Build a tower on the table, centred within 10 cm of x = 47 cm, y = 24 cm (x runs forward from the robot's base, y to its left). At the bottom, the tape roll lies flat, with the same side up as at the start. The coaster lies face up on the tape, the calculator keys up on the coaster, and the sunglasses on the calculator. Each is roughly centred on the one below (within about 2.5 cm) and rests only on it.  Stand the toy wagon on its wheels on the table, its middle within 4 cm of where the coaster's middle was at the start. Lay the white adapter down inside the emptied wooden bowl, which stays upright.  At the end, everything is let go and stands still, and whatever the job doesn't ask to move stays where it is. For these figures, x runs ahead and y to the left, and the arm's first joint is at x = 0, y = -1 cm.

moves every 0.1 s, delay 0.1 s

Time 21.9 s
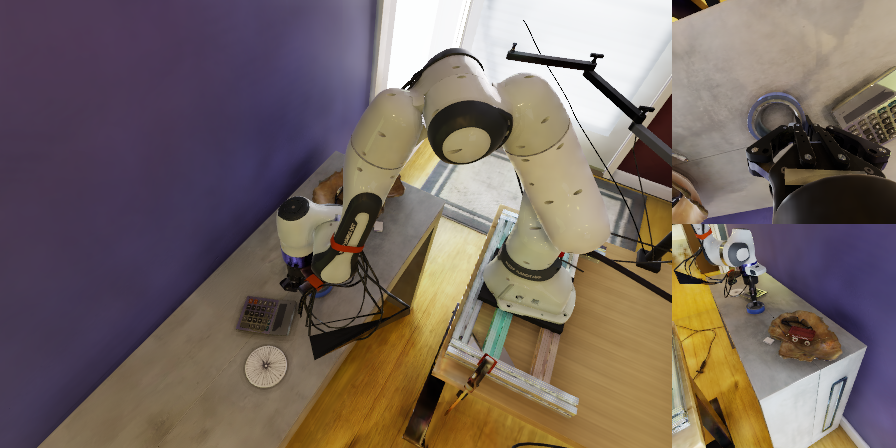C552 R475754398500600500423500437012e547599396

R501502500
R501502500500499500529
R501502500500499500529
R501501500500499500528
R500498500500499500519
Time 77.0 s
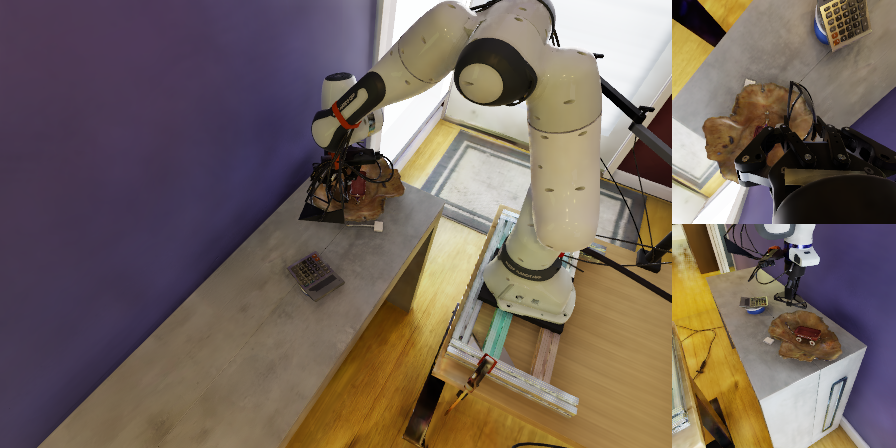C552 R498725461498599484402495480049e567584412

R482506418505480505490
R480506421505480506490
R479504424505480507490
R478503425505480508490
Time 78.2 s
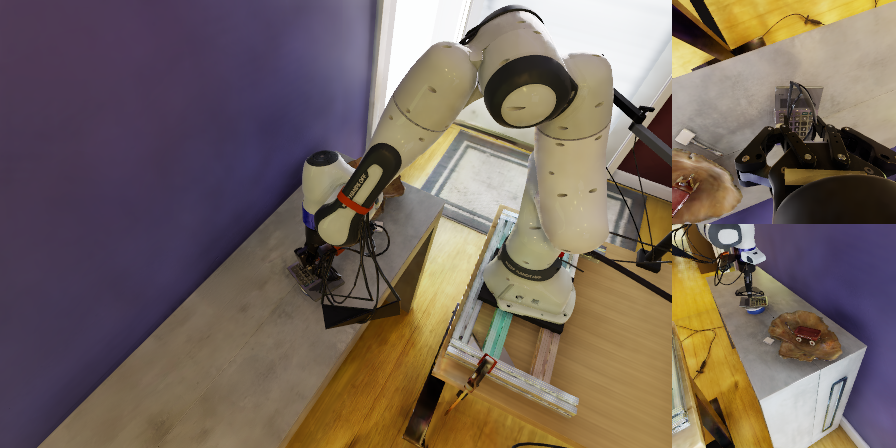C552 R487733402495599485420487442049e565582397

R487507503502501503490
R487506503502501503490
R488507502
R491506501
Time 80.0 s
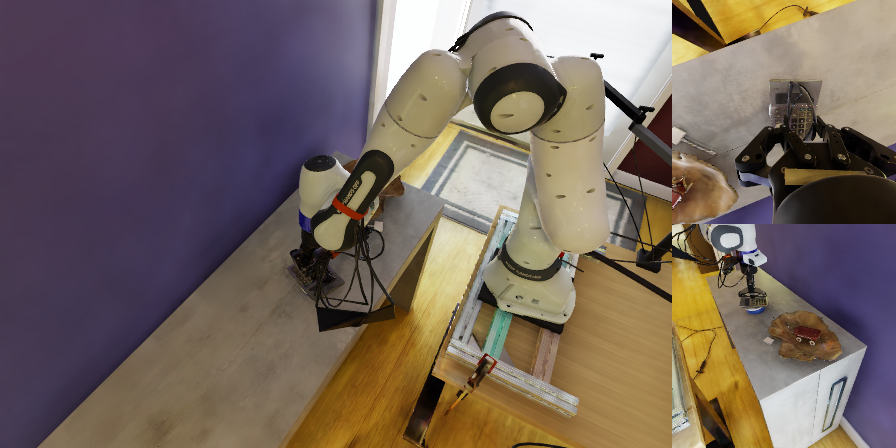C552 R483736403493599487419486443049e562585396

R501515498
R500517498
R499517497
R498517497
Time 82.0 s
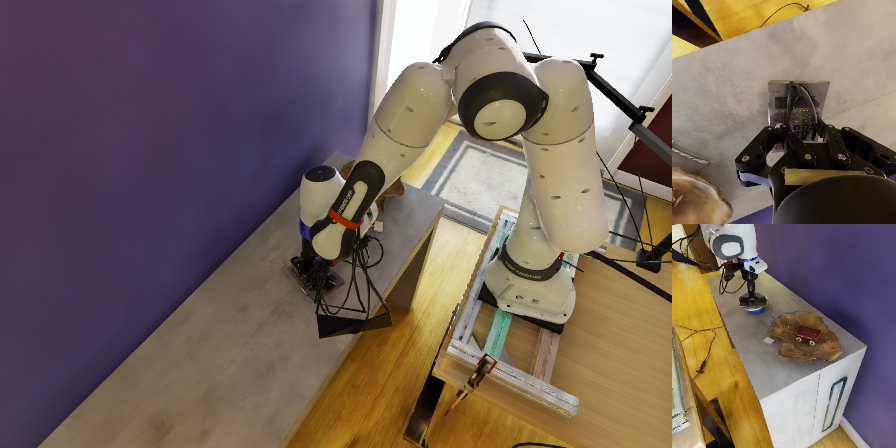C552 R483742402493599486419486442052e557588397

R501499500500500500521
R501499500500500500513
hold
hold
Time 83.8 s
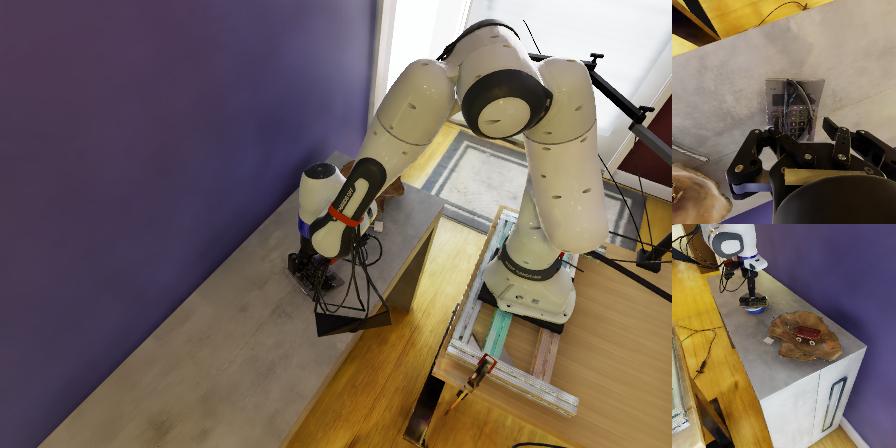C552 R481739402491599486420484442077e560586397

R522437528501505496500
R533453547502510494500
R544476567503514493500
R549494578504516492500
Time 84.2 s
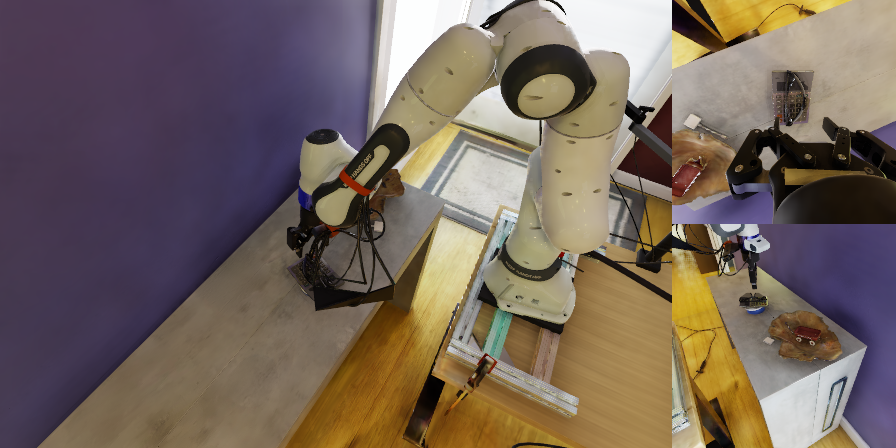C552 R482722408490599487418484444077e571578397

R549503583504516492500
R547505583504517492500
R544504582503517492500
R542502582503516492500
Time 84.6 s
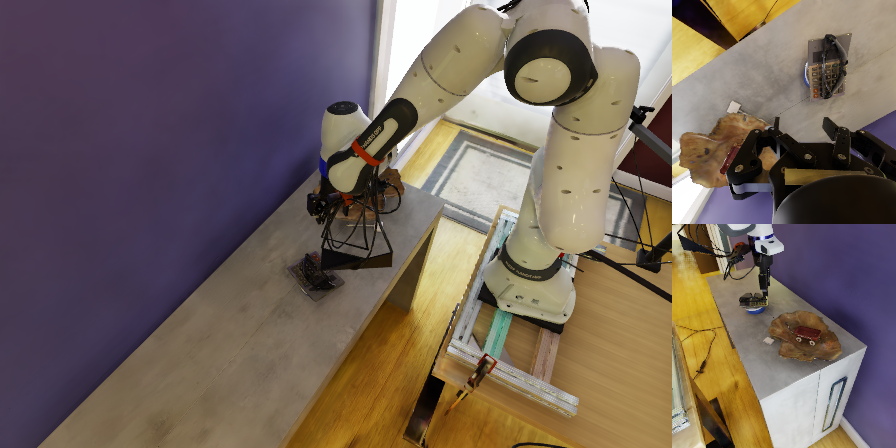C552 R496721437492599492409490460077e576576403

R541503583503516492500
R539504584503516492500
R535505584503516492500
R532507583503515492500
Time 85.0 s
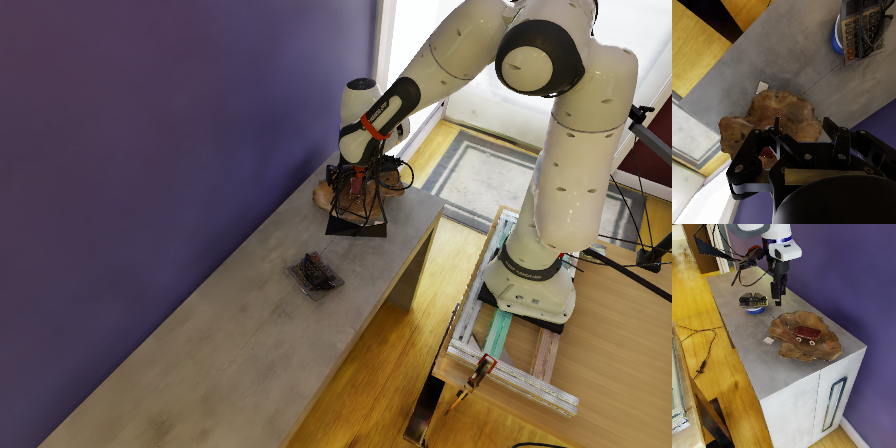C552 R509721462495600496403494475077e578577409

R525508571503512492500
R520508559502510492500
R511507537501506493500
R504506522501503494500
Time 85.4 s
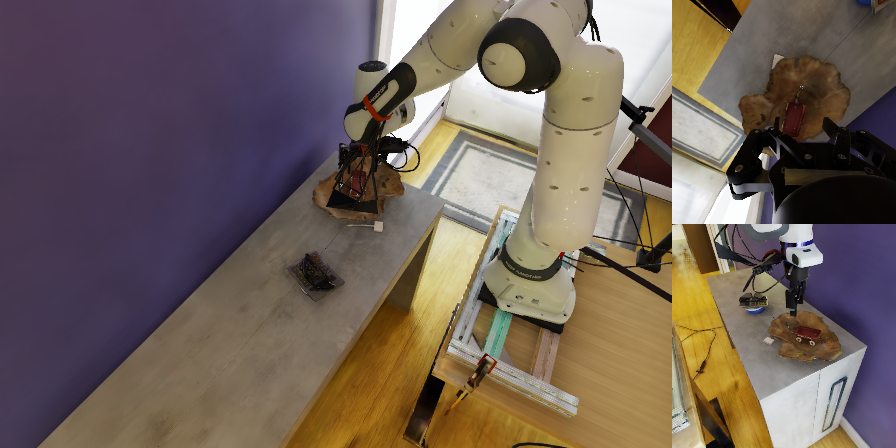C552 R518721481497600499401497488077e576579414

R500505511500501495500
R500504507500500495500
R500503506500500495500
R501502506500500495500
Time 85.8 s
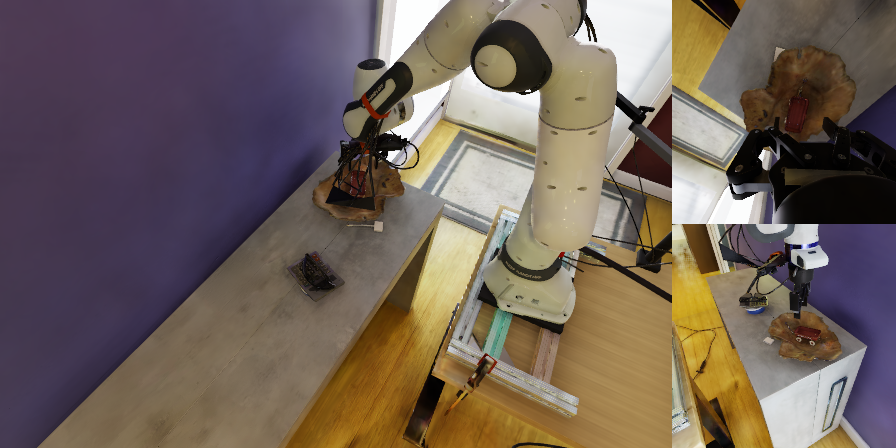C552 R518722484498600499401498489077e575580415

R501502506500501496500
R501502505501501497500
R501502503
hold
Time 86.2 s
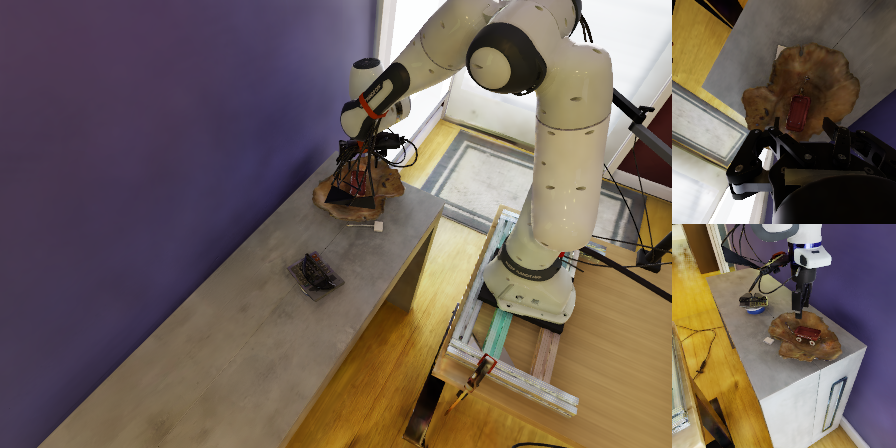C552 R518723486502600499401502489077e573581416

hold
R500499498
R500498499
R500498499
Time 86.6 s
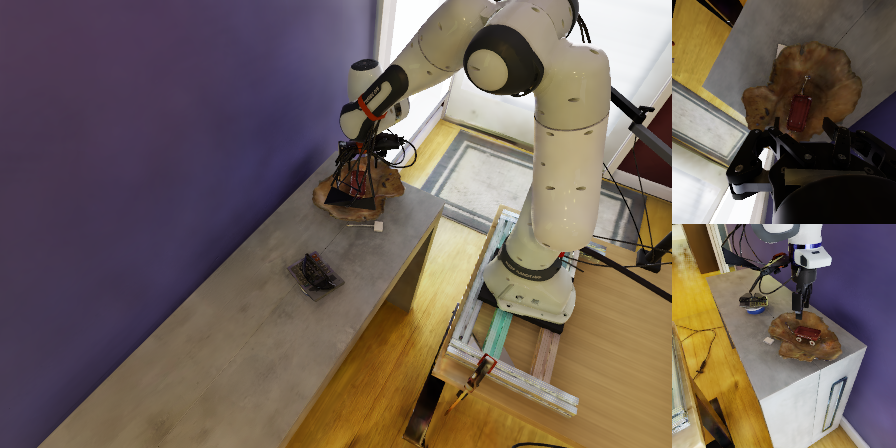C552 R518723486503600499401503490077e572582416

hold
R500498499
R500498499
R500498499
R500498499
R498512504501506501500
R496525509502512501500
R494538511503514502500
R492546513503513502500
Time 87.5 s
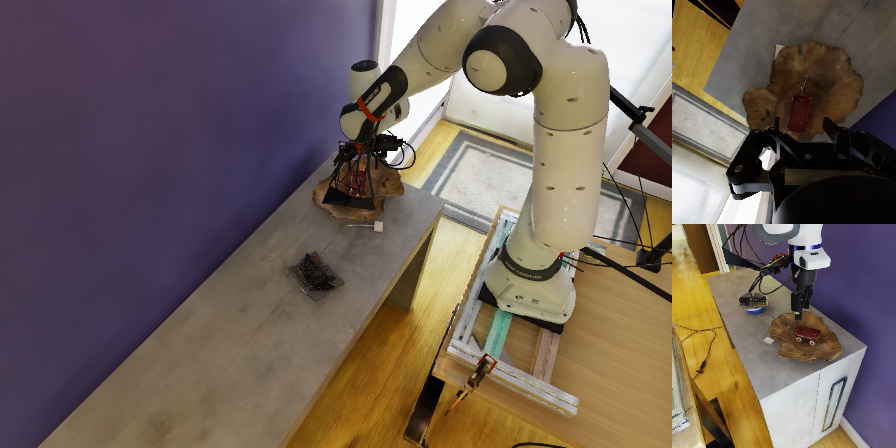C552 R519724486503600499400503494077e572582416

R491546513503511502500
R491542510502507502500
R491536509502505502500
R492530507501503503500
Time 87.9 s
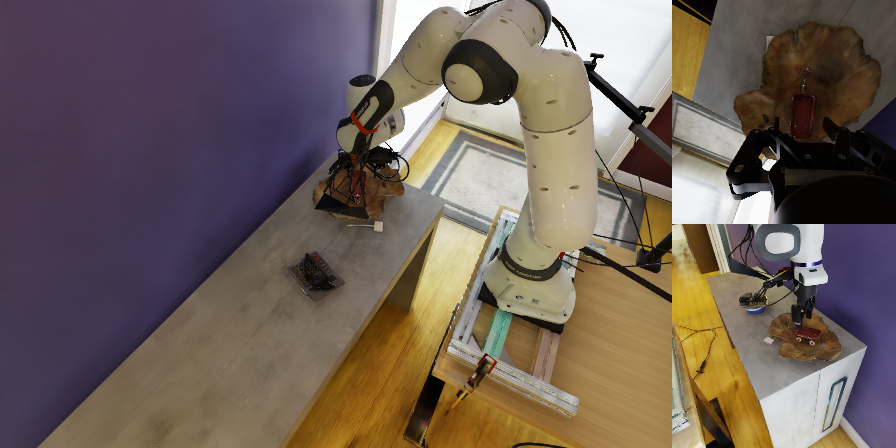C552 R518735488504600501400504505077e564588419

R493525506501502503500
R494521506501502503500
R494519505501501503500
R494519505501501503500
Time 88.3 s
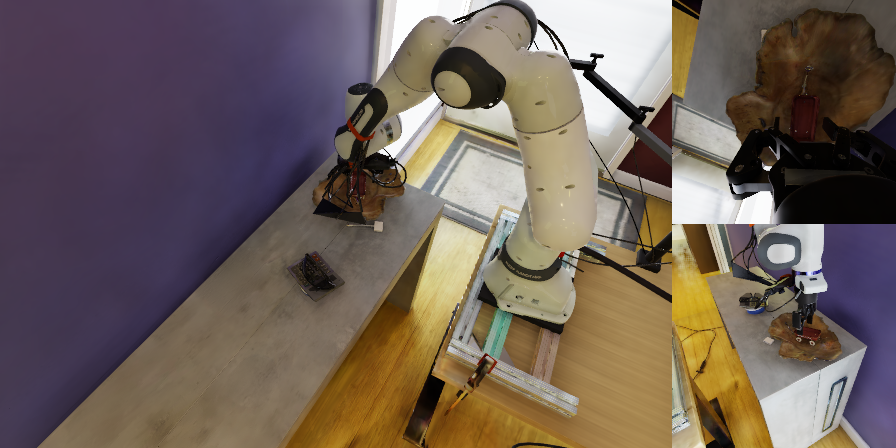C552 R518740488505600502400504506077e561591421

R495519504501501503500
R495519504501501503500
R495516504500501503500
R495513504500501504500
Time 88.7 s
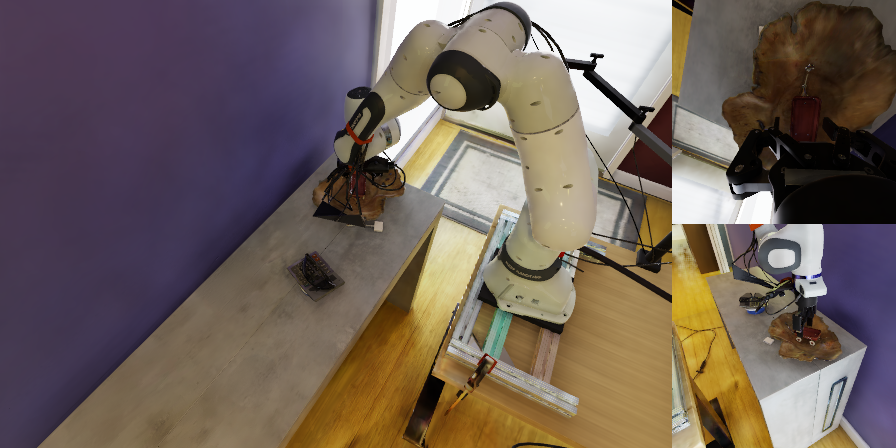C552 R518743488505600502400505506077e560593422

R495511505500501504500
R496509504501500504500
R496509504501500503500
R496509503501500503500
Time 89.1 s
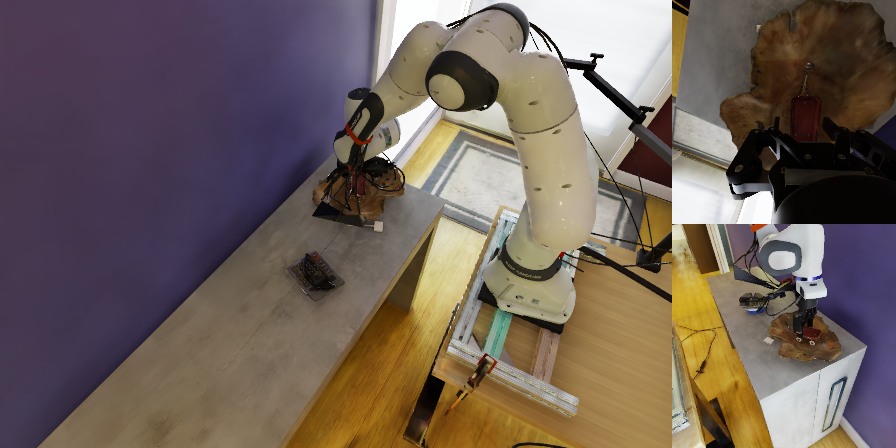C552 R517744489504600502400504507077e559594422

R497508502
R499506502
R499503502
hold
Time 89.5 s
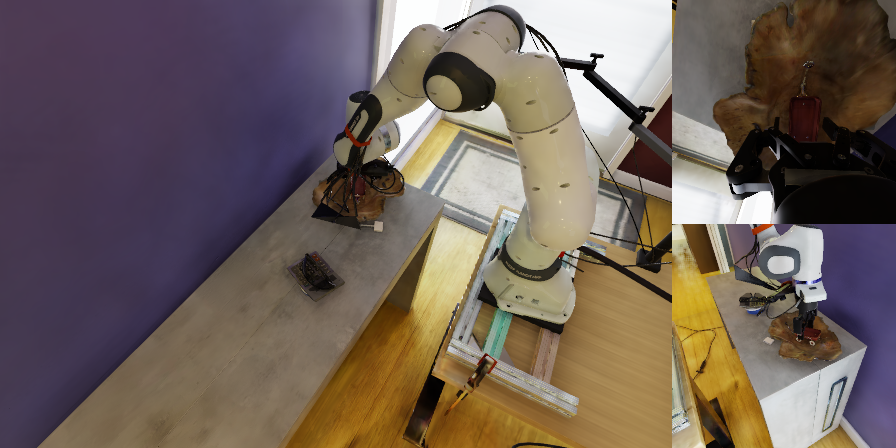C552 R517746489502600502400502508077e559595423

hold
hold
hold
hold
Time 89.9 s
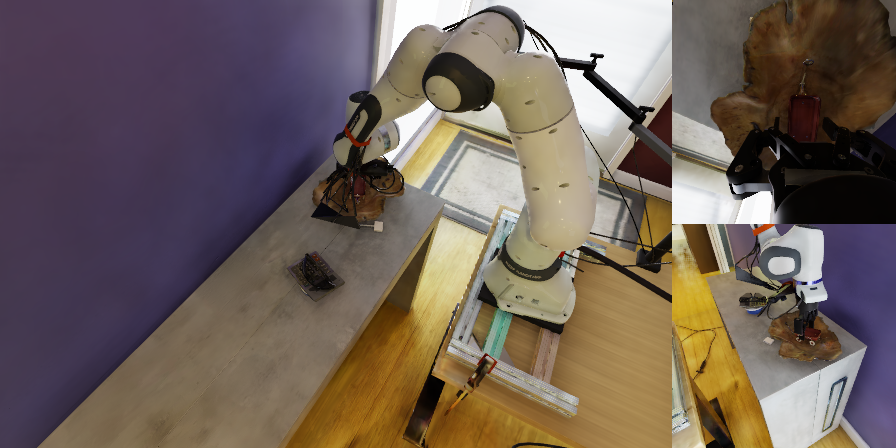C552 R516746490501600503400501507077e559595424

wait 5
R501499499500500500460
R501499499500500500460
R501499499500500500460
R501499499500500500460
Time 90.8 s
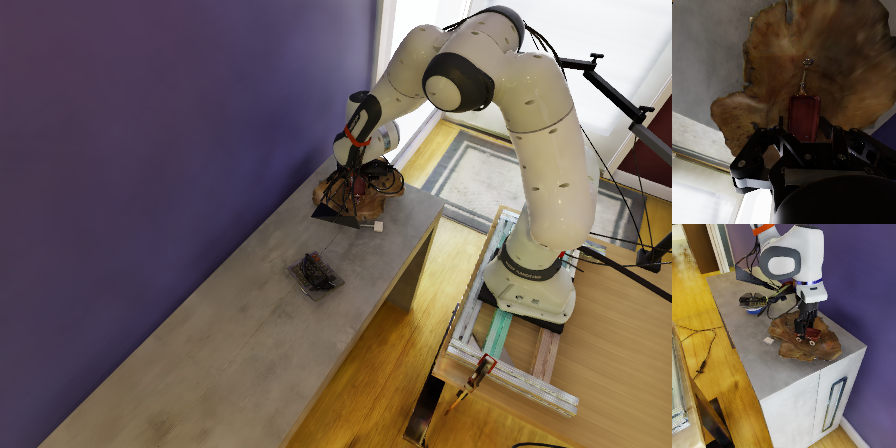C552 R516746490501600503400501507065e559595424

R501499499500500500460
R501499499500500500460
R501499499500500500460
R501499499500500500460
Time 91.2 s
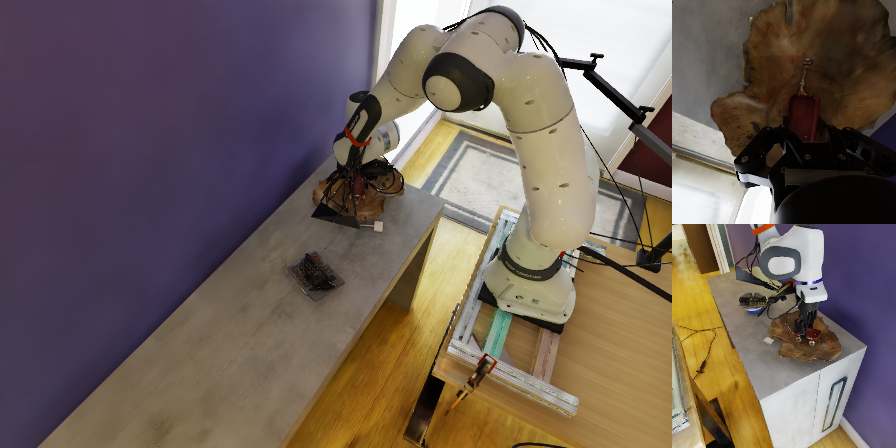C552 R516746490501600503400501507052e559595424

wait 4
R501491499
R501483499
R501455499
R502430499
R498419485499499499490
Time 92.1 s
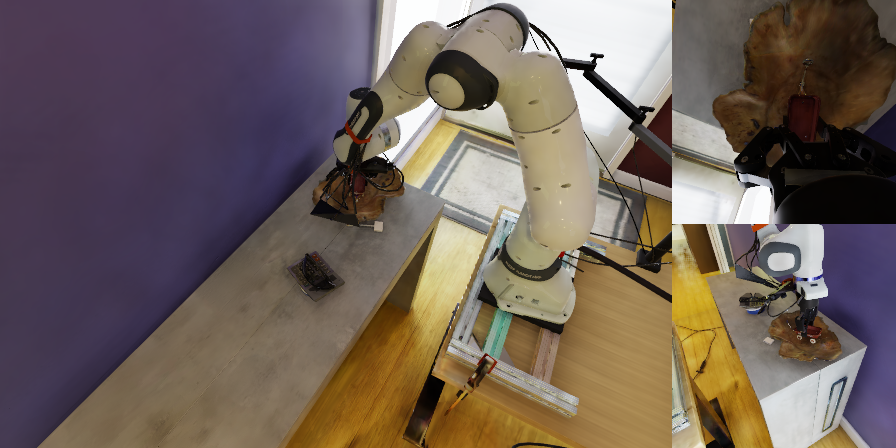C552 R516744490501600503400500507052e560594423

R495417471
R488438449498497499490
R484459434498495498490
R479480421499493497490
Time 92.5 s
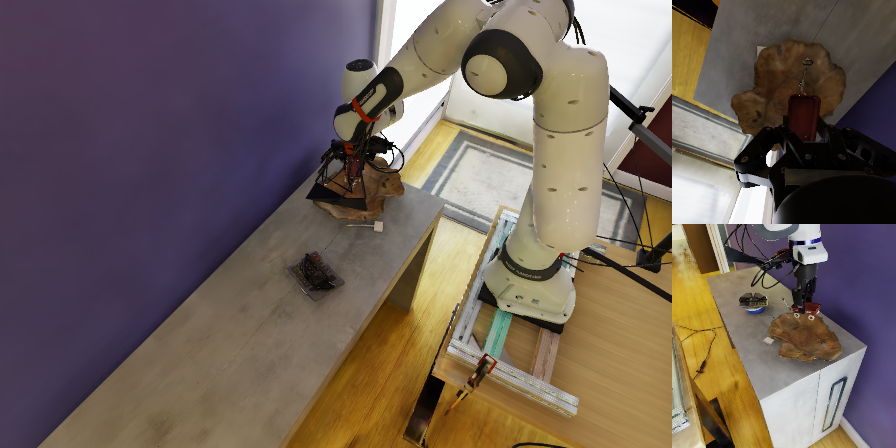C552 R512722486499600503400499504052e571582414

R475493415500492497490
R472498412500492497490
R469498414501492498490
R468497417502492499490
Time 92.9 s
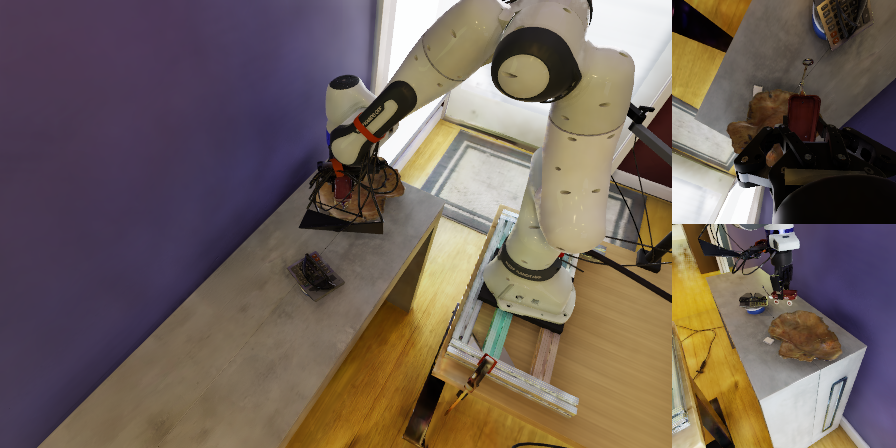C552 R501718456500600500400500493052e576577405

R467495419502493500490
R465495420502493500490
R464496421502493500490
R463496421502492500490
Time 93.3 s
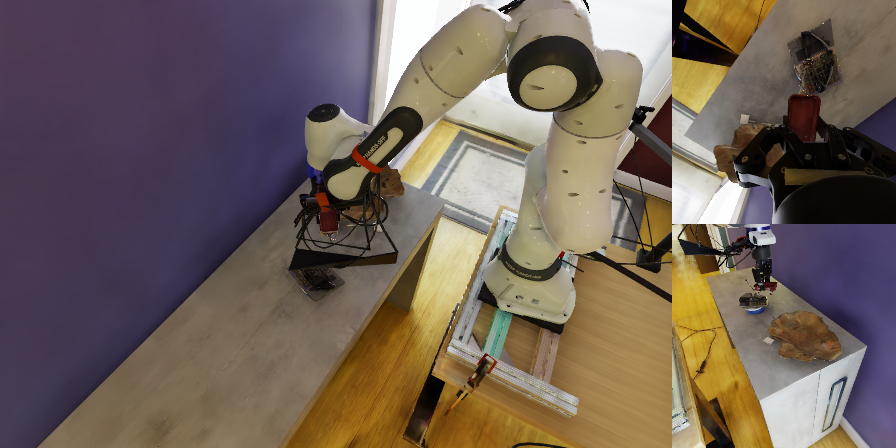C552 R491717428501600499401500483052e576576398

R460497422502492500490
R457498423503492500490
R455500423503493499490
R454503422503493498490
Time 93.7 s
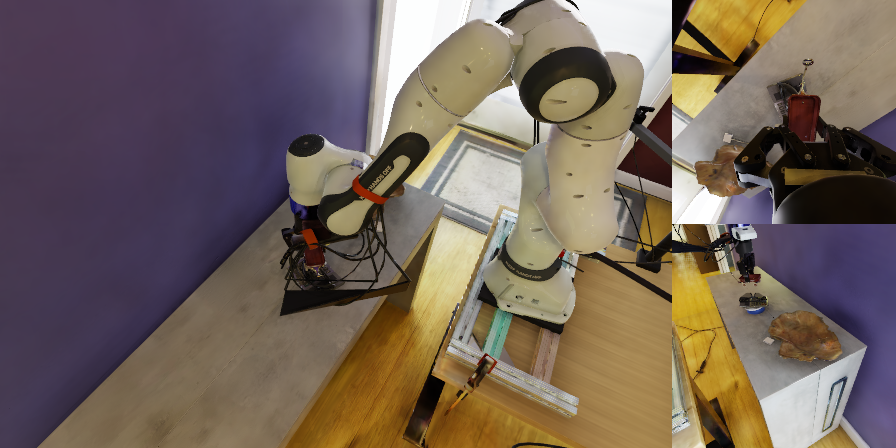C552 R482716400498600498404498473052e574577392

R453505422503493497490
R452508423503493497490
R452510424503492497490
R454517431503493497490
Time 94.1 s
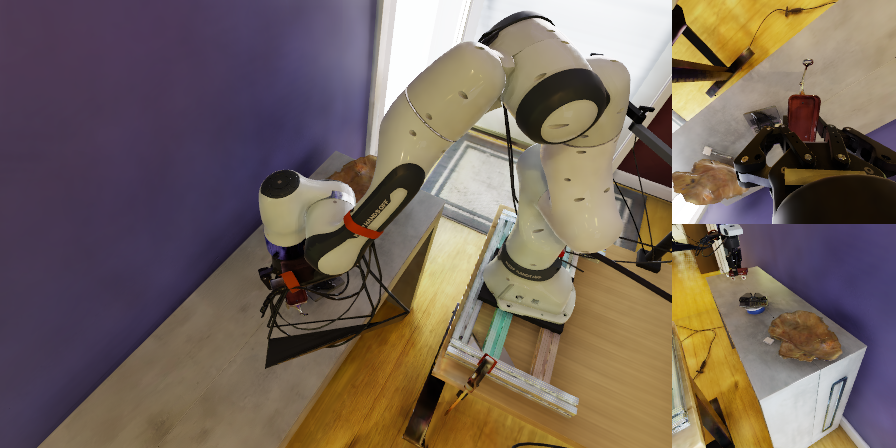C552 R472715377498600498407497464052e569580386

R457524437503493498490
R461545447504496498490
R464564454504499498490
R469582465504501498490
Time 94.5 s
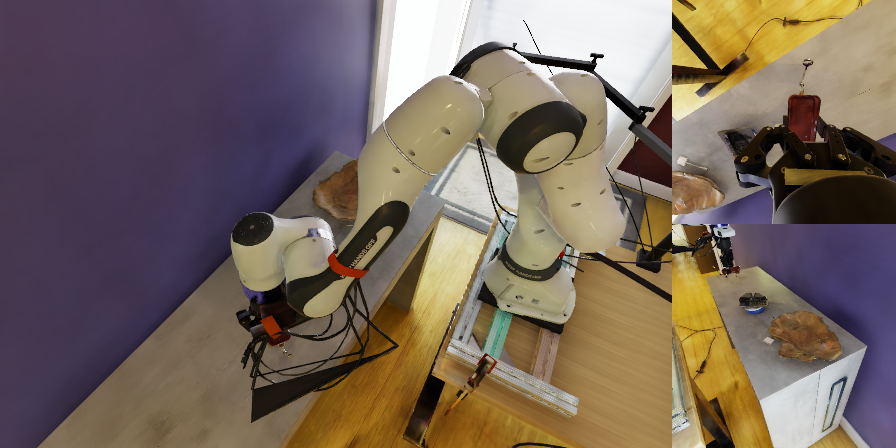C552 R462720352499600497411497455052e559589378

R471592474504502499490
R475576486503502500490
R479555494503502501490
R481534498503502501490
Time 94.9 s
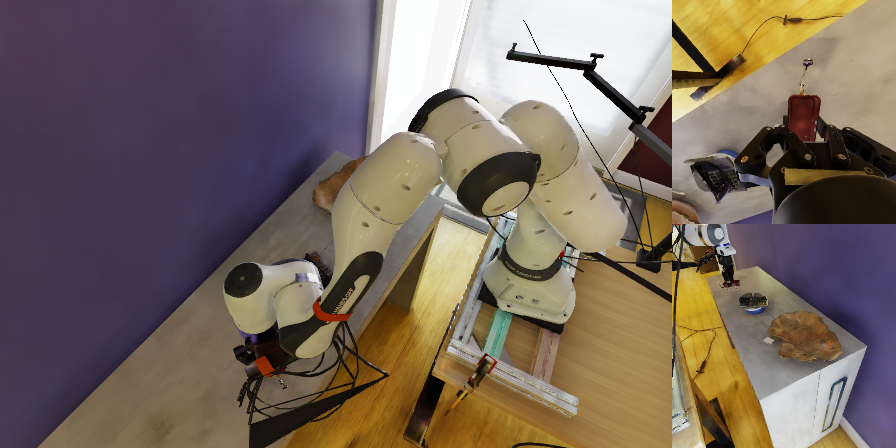C552 R459742344501600498411500455052e547603372

R484520500502502501490
R486513500502502501490
R489513501502502501490
R490512502
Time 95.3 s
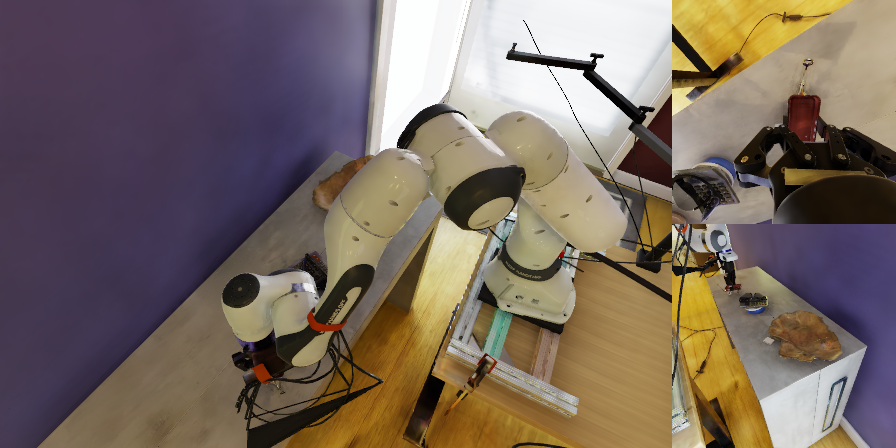C552 R457747344501600498411500455052e544608371

R491511502
R491510502
R491509502
R492509502
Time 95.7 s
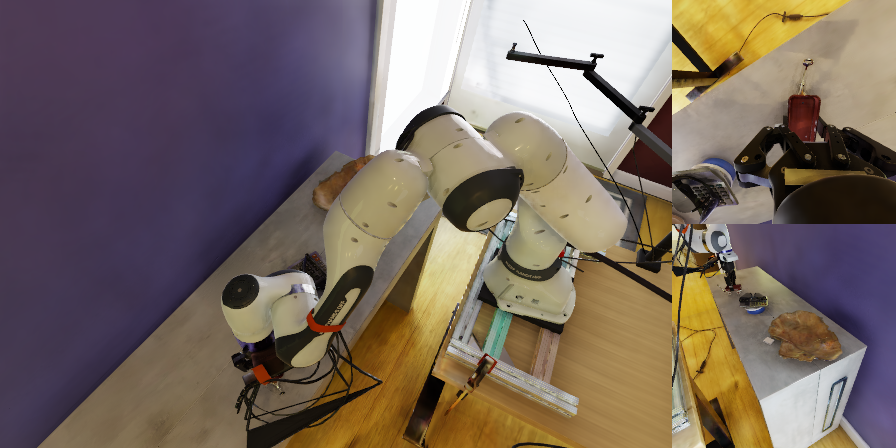C552 R457748343501600498411500455052e544609370

R493508502
R495507502
R497505501
R499505501
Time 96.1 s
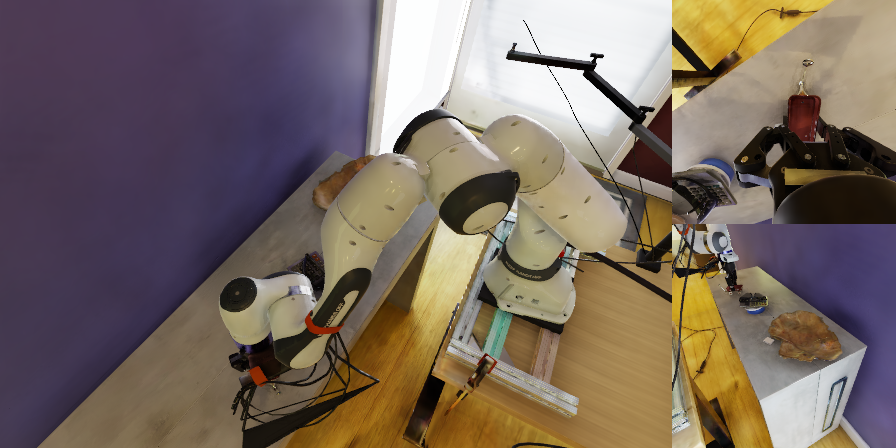C552 R455749344500600500410500456052e543610370

R501504500
R502504500
R503504500
R503503500
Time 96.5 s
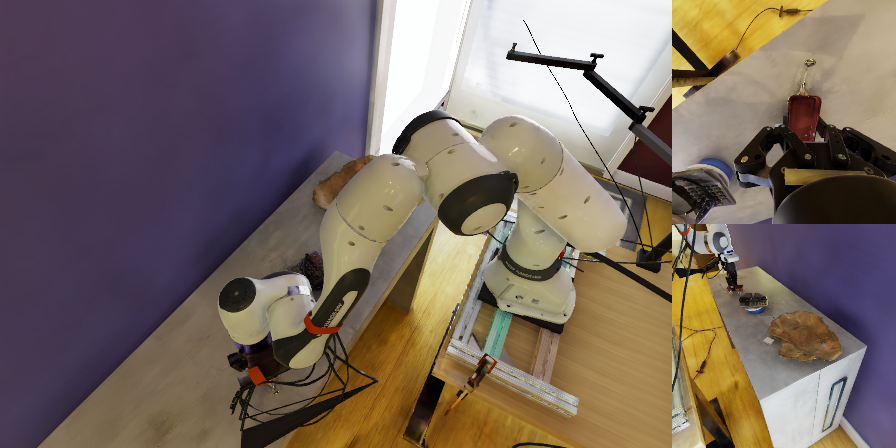C552 R454749344500600500410500457052e543611370

R503503499
R503503499
R503503499
R503503499
R503503499
R503503499500499500529
R503503499500499500529
R503503499500500500529
R501500500500500500522
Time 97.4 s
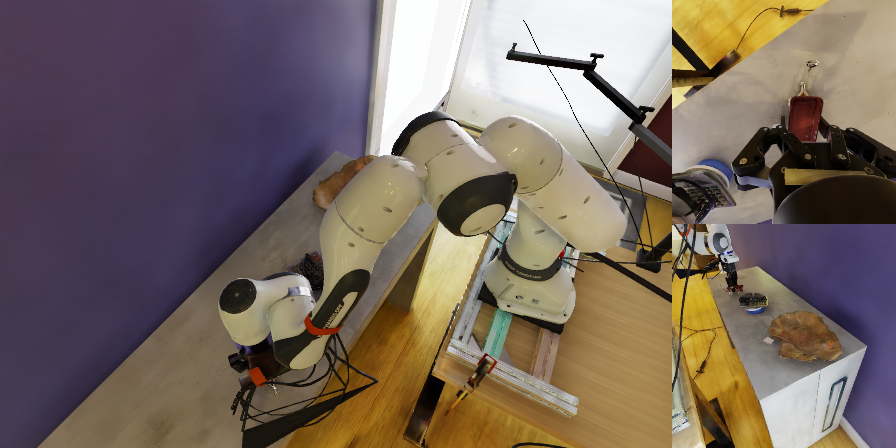C552 R455751344501600500410501456063e542611370

R497494500500500501513
R496490499500500501505
R497490500
R500492501
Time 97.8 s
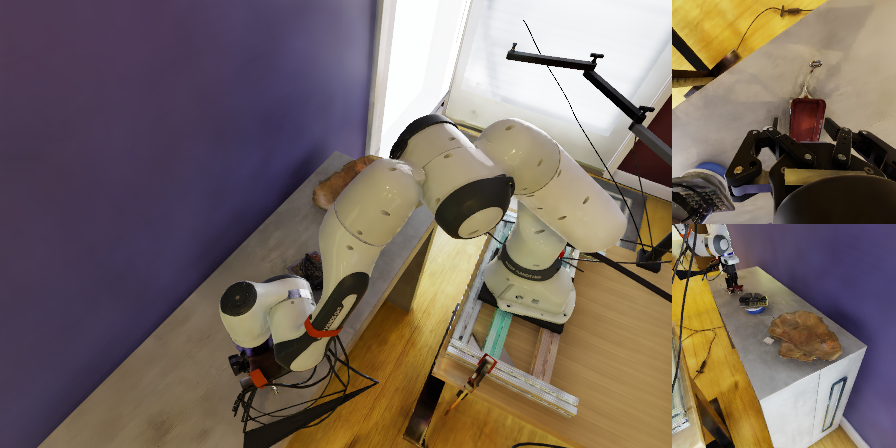C552 R454752344500600500410500456080e542612370

R502494501
R503496502
R504497502
R505499502
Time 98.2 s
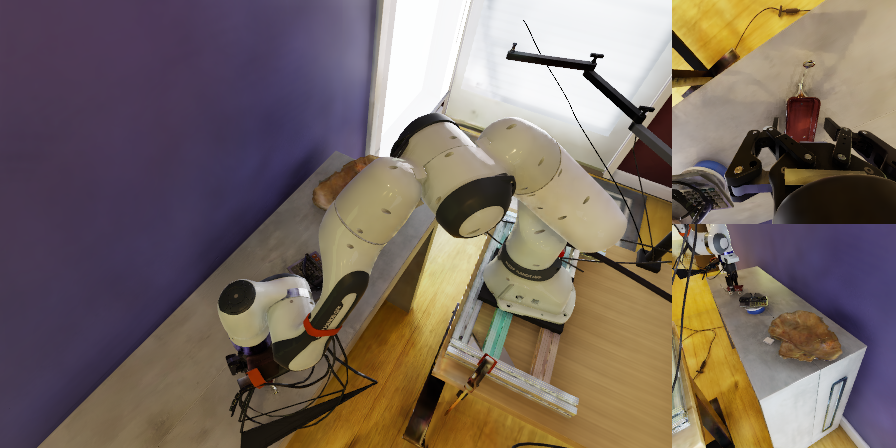C552 R453751343499600500410499456080e542612370

R505499502
R506500502
R505499502
R504499502
R502499501
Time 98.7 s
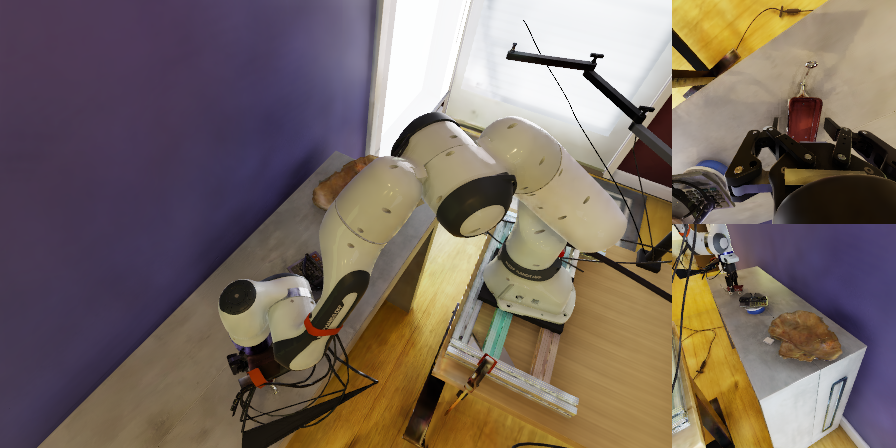C552 R454751344500600500410500456080e542611370

hold
hold
hold
hold
R499484500500500500480
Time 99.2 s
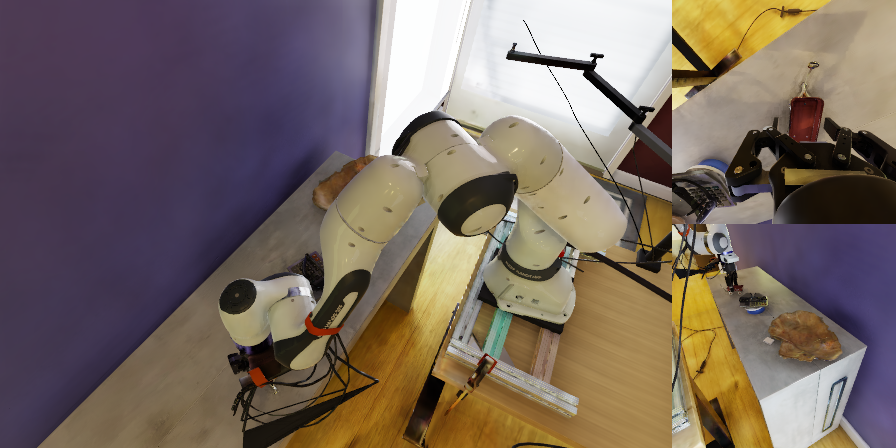C552 R455750344501600500410501456080e543611370

R499468500500500500480
R500442501500500500483
R502421501500500500492
R513422514500498501500
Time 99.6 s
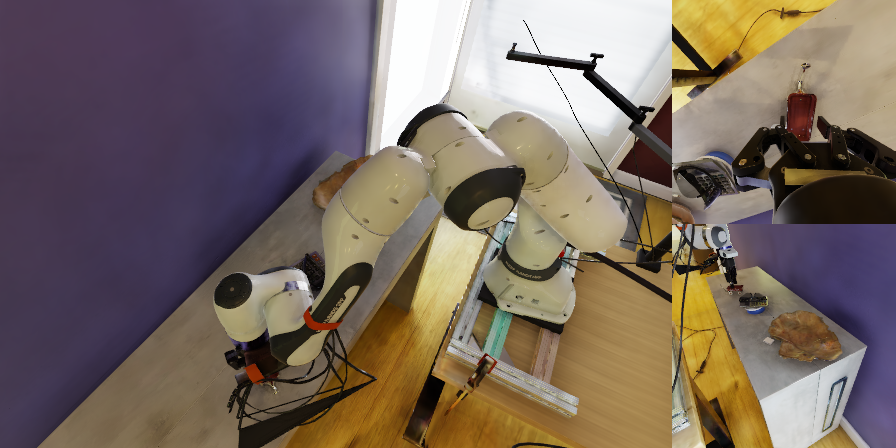C552 R454744344501600501410501456060e544608371

R524432526500497501500
R542459547501494501500
R555482562501491501500
R562497572501489502500
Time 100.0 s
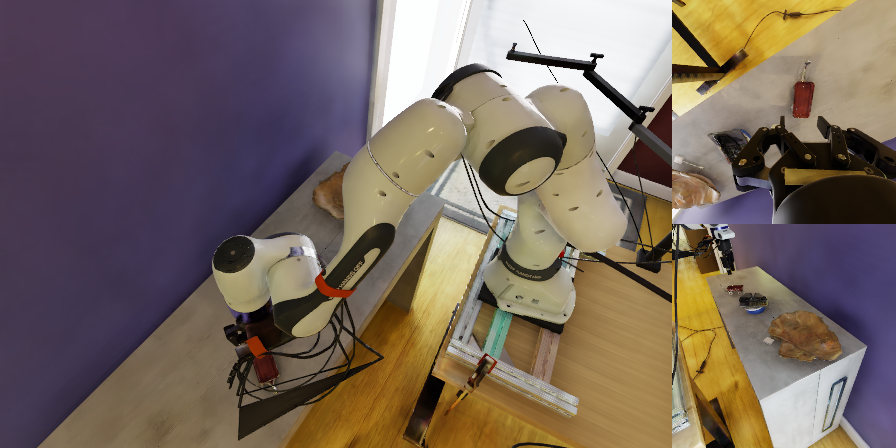C552 R459722352500600502411501455060e556592376

R562502575501488504500
R562502575501488505500
R561499573500487505500
R559496571500487505500
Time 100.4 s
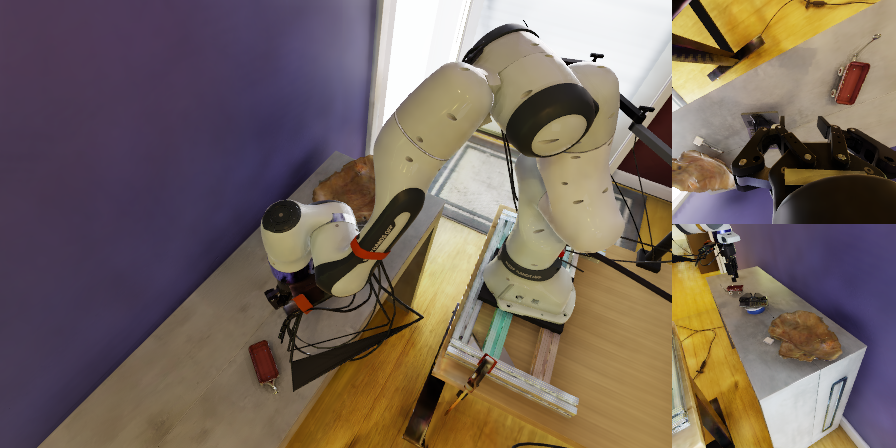C552 R478723375501600506415504448060e566582384

R557495571500487506500
R555494571501487506500
R554494572501487507500
R553494572501487507500
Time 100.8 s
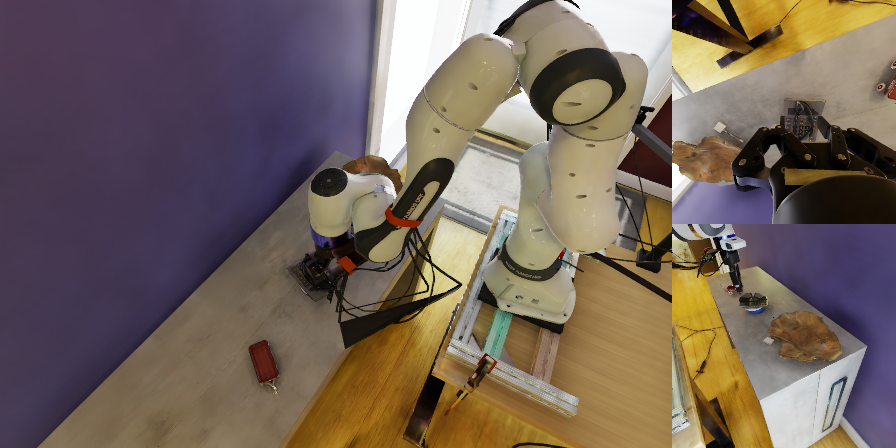C552 R497725398499600507420504439060e577575392

R552493572501487507500
R550493573501487507500
R549493574502487507500
R546498573502487507500
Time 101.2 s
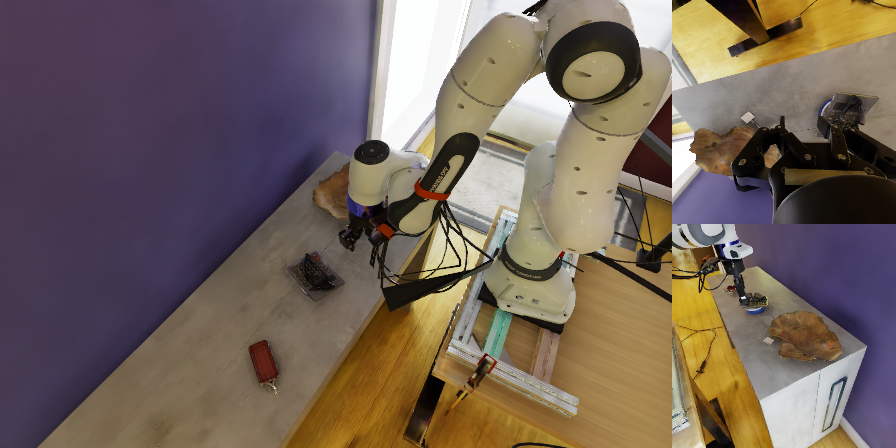C552 R516725421497600508427503432060e587572398

R543504572503488507500
R536520564502490506500
R530536558502493505500
R520543549503495504500e451524540
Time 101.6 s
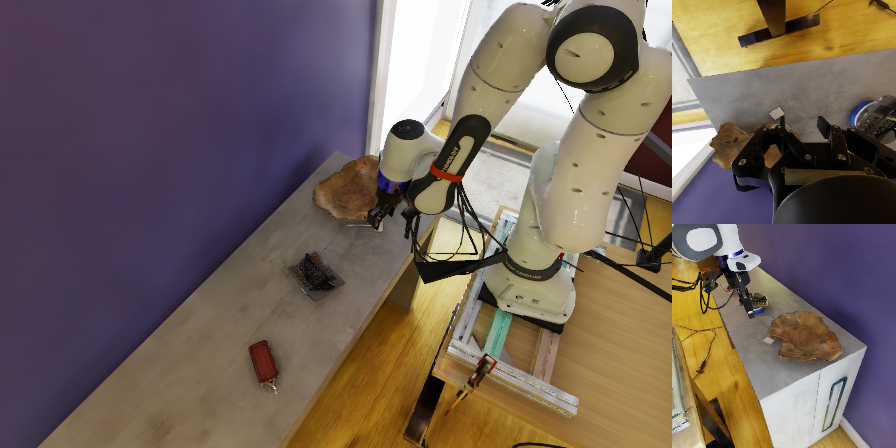C552 R530727437493599507433501426060e592571403

R514548543503496502500e447530550
R505539532503497502500
R494526522502498502500
R484513516502498503500
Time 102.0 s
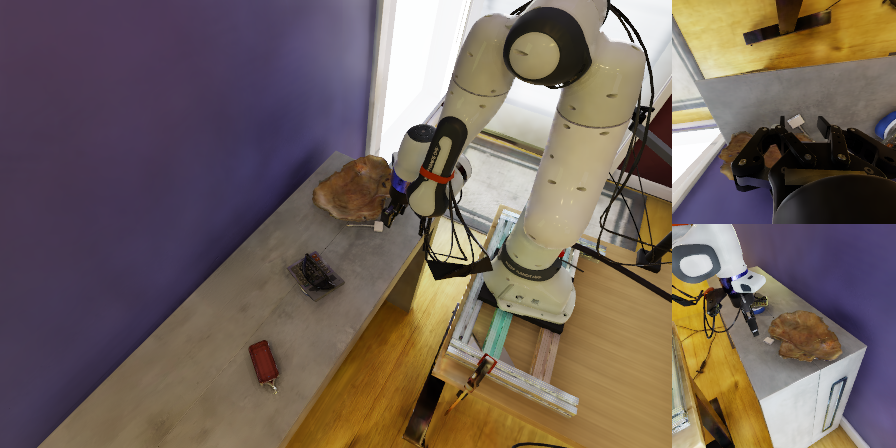C552 R540737447492599508434501425060e583575412

R481505514502498503500
R482501515502498504500
R484500515503499504500
R488502514502499503500
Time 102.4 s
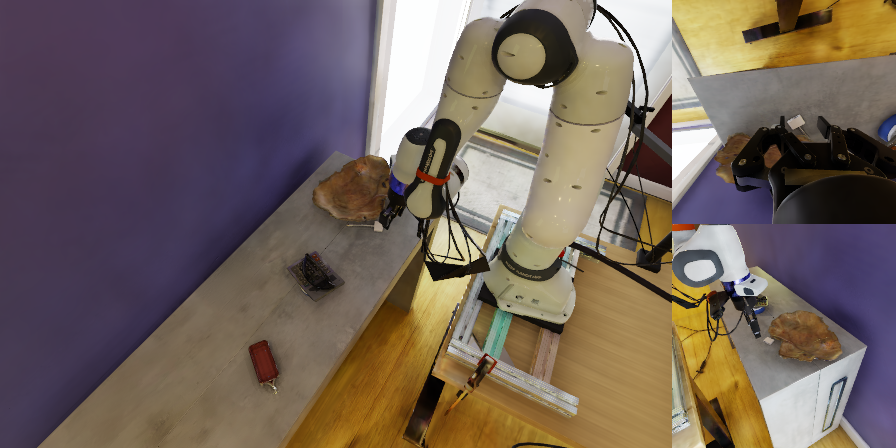C552 R539740448491599508435500424060e580578415

R493503509
R497503504
R499502501
hold
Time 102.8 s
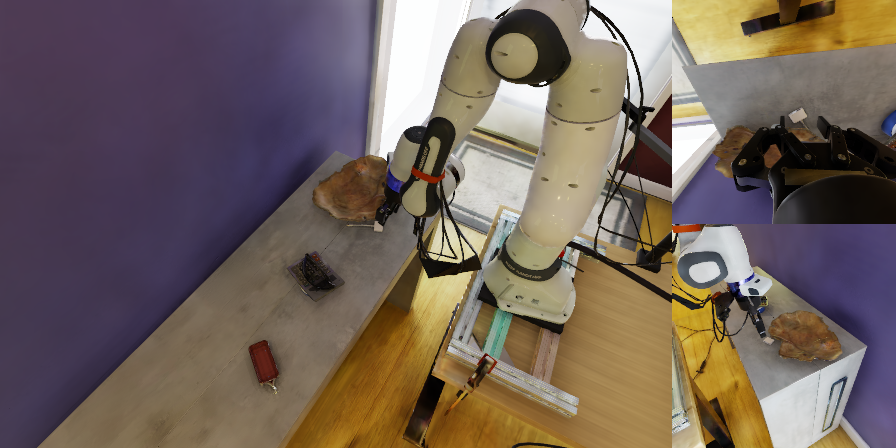C552 R536741451489599509436500423060e579579417

hold
R501498499
R501498499
R501498499
R501498499
R501498499
R501498499
R501498499
R498510500500501500500
R496520501500502500500
R494528502
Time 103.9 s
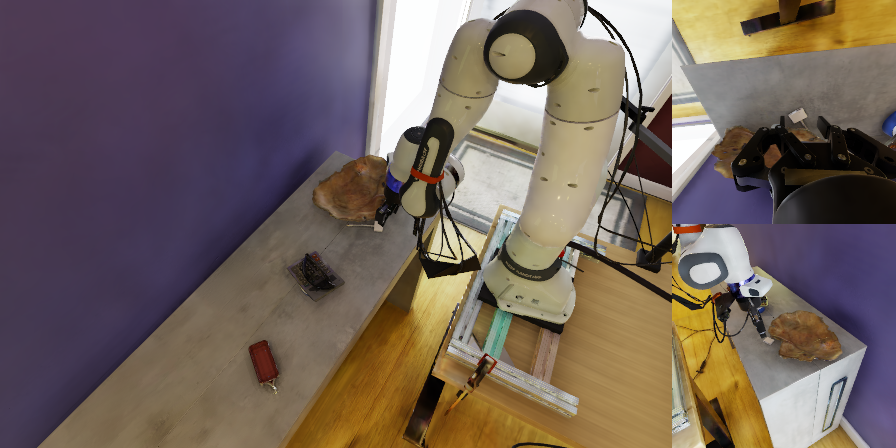C552 R536741452489599509436500423060e577580418

R492533502
R491533502500502499500
R491528502
R490523503
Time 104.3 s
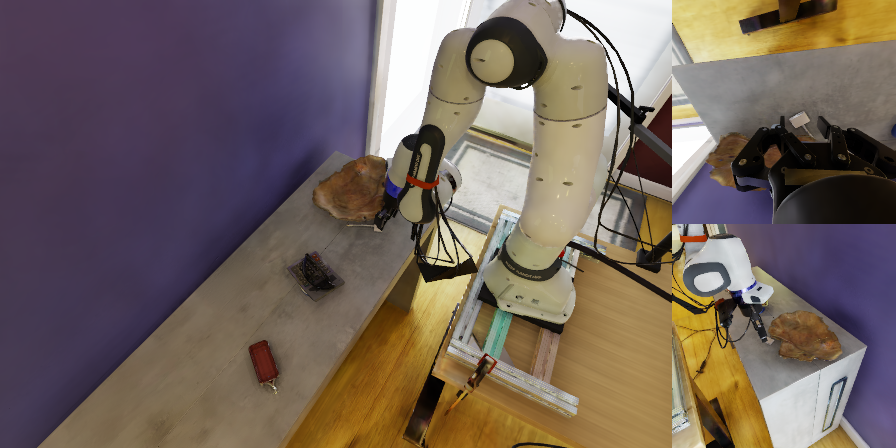C552 R536747452489599510435500424060e572584422

R491519504
R492517505
R493514504
R493514504
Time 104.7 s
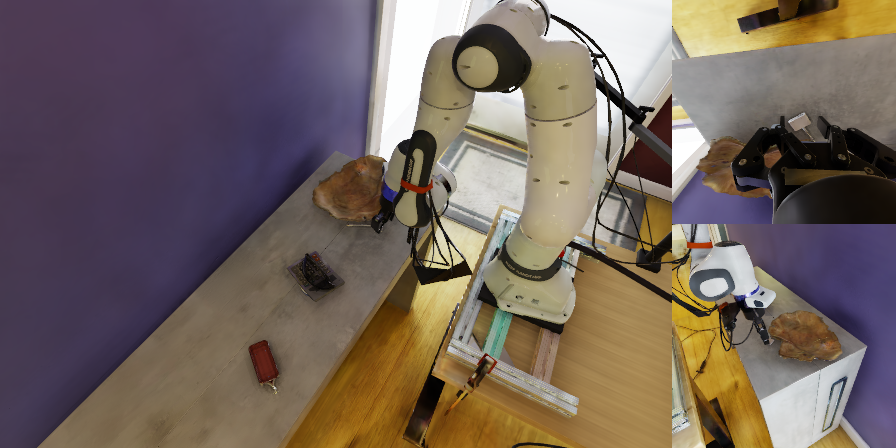C552 R534751452489599510435500424060e568588424

R493514504
R493514504
R495513503
R496511503
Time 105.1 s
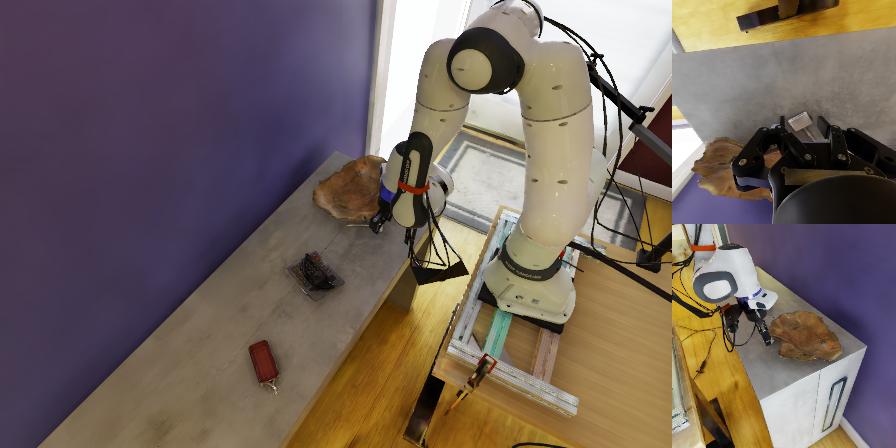C552 R533753453489599510435500424060e567589425

R497509502
R497507501
R498507501
R498506501
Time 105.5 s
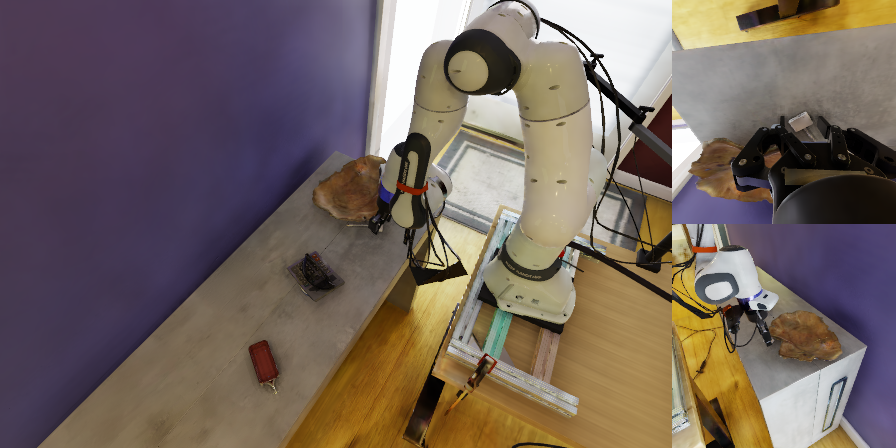C552 R532754454489599510435500424060e566590426

R498506501
R498505501
R499503501
hold
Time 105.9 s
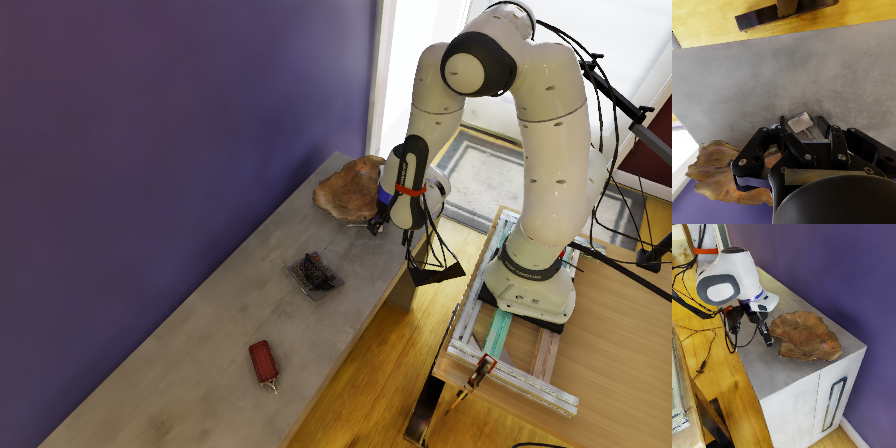C552 R532756454489599510434500425060e565591426

hold
hold
hold
hold
